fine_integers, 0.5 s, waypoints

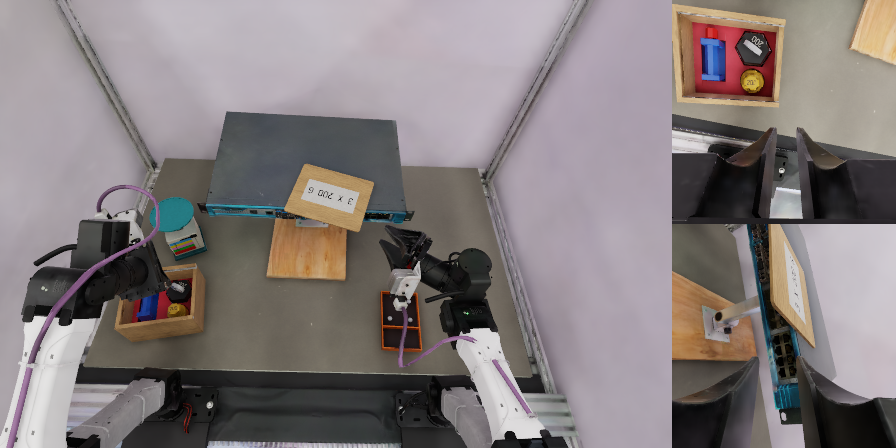R 290 -164 295, 50 87 0, 35 -21 91, 35. L 184 295 272, 59 2 -81, 27 -95 17, 19. Camera -140 -46 964, 57 -1 -82, 2 -100 3
29029,-16397,29537,9908,19330,21682,3469,18446,29468,27240,28780,4807,9361,1902

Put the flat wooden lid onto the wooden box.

30775,-13059,29777,1524,20457,21481,3382,18453,29463,27268,28772,4806,9373,1812
